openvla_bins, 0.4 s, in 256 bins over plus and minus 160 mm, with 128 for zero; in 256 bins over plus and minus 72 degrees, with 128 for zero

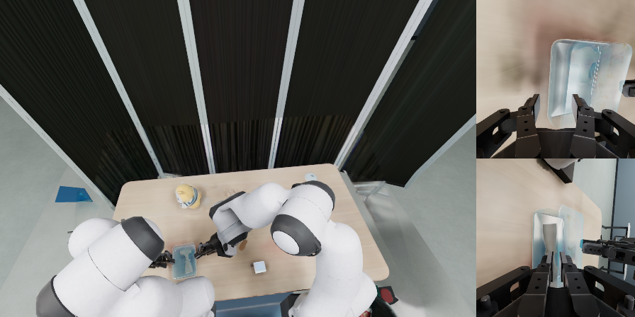R -185 453 994, -76 61 22, -55 -43 -72, 9. L -325 485 979, 48 57 67, 86 -47 -21, 41. Camera 1112, -1 -65 -76

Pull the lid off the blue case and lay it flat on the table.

191 132 121 130 120 127 0 156 106 132 99 117 147 124
